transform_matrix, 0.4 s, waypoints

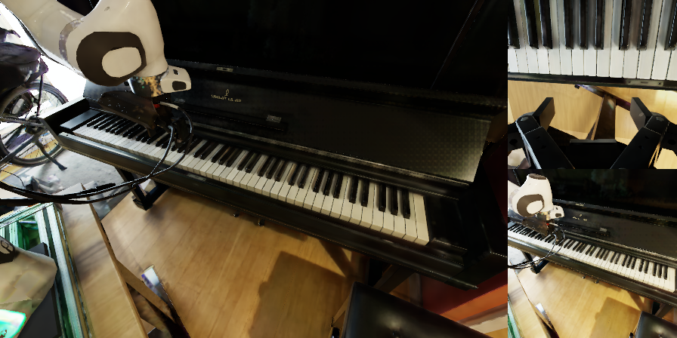R 393 155 98, -7 18 -98, 42 -89 -19, 88. Camera 271 -411 476, 43 56 -70, 76 -65 -5
matrix: 0.905 0.418 -0.071 0.393 0.424 -0.888 0.179 0.155 0.012 -0.192 -0.981 0.098; gripper: 0.088

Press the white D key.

matrix: 0.904 0.422 -0.070 0.392 0.428 -0.890 0.159 0.151 0.005 -0.174 -0.985 0.099
